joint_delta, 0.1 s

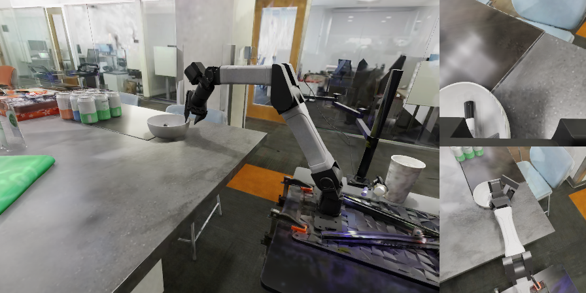R joints -11 128 123 -42 18 40, 559 -133 59, 58 -42 -69, -75 -60 -27, 36. Camera 96 643 345, 36 -84 -40, -91 -41 5

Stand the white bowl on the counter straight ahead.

R496528515519484482499
